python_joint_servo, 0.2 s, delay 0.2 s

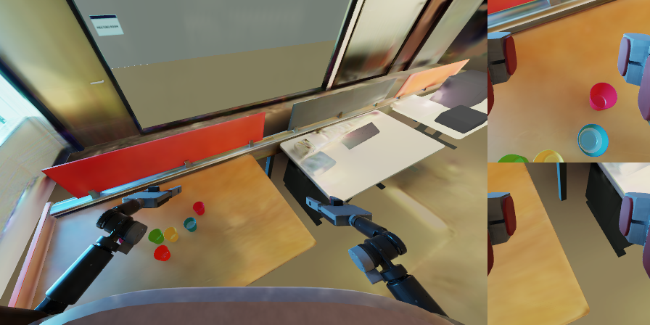R joints -108 92 -112 109 -27 -50 -156, 531 -399 366, 73 2 -69, 1 -100 -1, 105. L joints -87 -91 110 -92 22 46 -29, 603 415 363, 73 1 -68, -1 -100 -2, 105. Torso joints 441. Base. Camera 78 2 1129, 69 0 -73, 0 -100 0
right.servo_j([-1.885, 1.605, -1.961, 1.906, -0.465, -0.865, -2.716])
right.gripper.move(0.105)
left.servo_j([-1.518, -1.589, 1.914, -1.599, 0.389, 0.801, -0.508])
left.gripper.move(0.105)
torso.move(0.441)
base.move(0.000, 0.000, 0.000)

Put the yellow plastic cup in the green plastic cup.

base.move(0.020, -0.004, -0.017)
